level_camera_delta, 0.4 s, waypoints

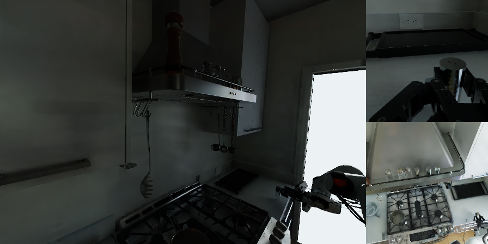R 781 612 1121, -55 13 83, 83 0 55, 32. Camera 691, 0 8 100, 100 -3 0

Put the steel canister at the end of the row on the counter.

R498506500500500500468
